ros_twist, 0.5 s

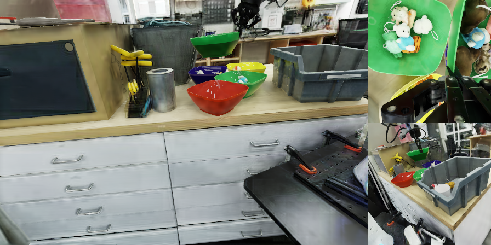R 580 26 254, 29 14 -95, 78 54 32, 3. Camera -95 569 301, 82 -32 -47, -40 -91 -7

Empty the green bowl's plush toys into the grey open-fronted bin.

twist: {linear: {x: -0.111, y: -0.266, z: 0.055}, angular: {x: -0.03, y: 0.14, z: 0.14}}
gripper: {position: 0.000}
